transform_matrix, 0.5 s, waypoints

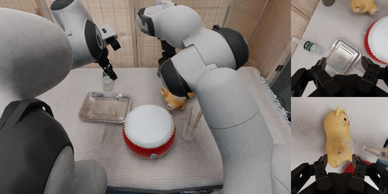R 603 -118 183, -45 -16 -88, -80 -37 47, 55. L 465 168 308, 28 -18 -94, -86 -49 -17, 80. Camera -113 24 804, 65 0 -76, -2 -100 -2
right matrix: 0.400 -0.801 -0.446 0.603 -0.916 -0.368 -0.160 -0.118 -0.036 0.472 -0.881 0.183; gripper: 0.055
left matrix: 0.427 -0.858 0.285 0.465 -0.856 -0.485 -0.179 0.168 0.292 -0.167 -0.942 0.308; gripper: 0.080

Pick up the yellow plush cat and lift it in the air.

right matrix: 0.413 -0.783 -0.464 0.603 -0.911 -0.363 -0.197 -0.116 -0.014 0.504 -0.863 0.171
left matrix: 0.423 -0.860 0.283 0.465 -0.857 -0.482 -0.183 0.169 0.294 -0.166 -0.941 0.307
